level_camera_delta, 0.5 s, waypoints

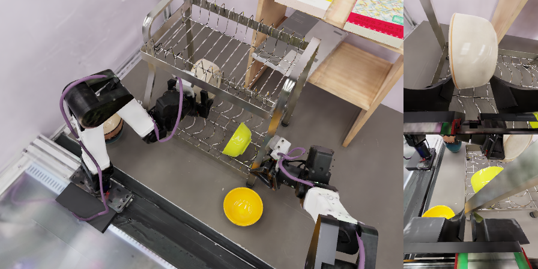R 148 877 407, -80 30 51, 54 2 84, 13. L -11 898 681, 49 20 85, 87 -14 -47, 83. Camera 984, 0 86 51, 100 0 0

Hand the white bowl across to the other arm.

R500500500499501499487 L511493514504501499501
